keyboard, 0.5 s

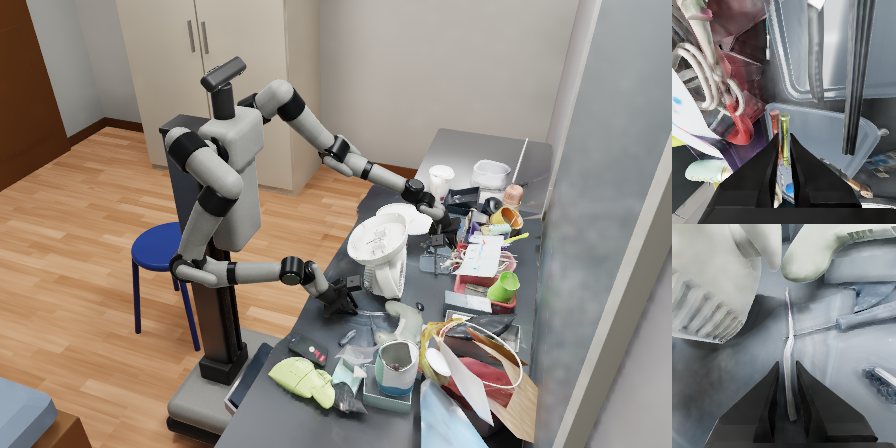R 53 1107 1176, 71 69 14, -2 21 -98, 20. L 397 1103 1484, 44 90 -7, -83 43 35, 13. Camera 1123, 0 56 83, 100 0 0

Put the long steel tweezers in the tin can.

R> x6 L> x8
